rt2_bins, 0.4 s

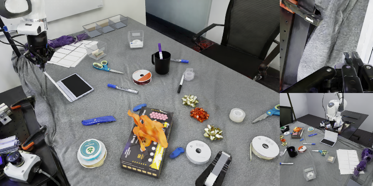R 297 111 160, -24 -3 -97, 94 25 -24, 6. Camera 267 -714 624, 40 62 -68, 81 -58 -6

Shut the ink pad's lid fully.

0 119 122 108 125 129 115 255
